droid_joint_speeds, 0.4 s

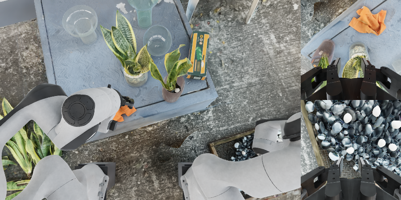R joints -61 45 0 -139 47 177 -75, 129 -620 150, -2 12 -99, -98 -19 0, 32. L joints -52 -51 13 -153 22 122 104, 320 74 683, 35 -12 -93, 33 95 0, 42. Camera 113 -47 1406, 26 2 -96, 0 -100 -2

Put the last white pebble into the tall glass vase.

[0.00, -0.01, 0.00, -0.01, -0.02, 0.00, 0.02, 0.62, 0.00, 0.00, 0.00, 0.00, 0.00, 0.00, 0.00, 0.51]
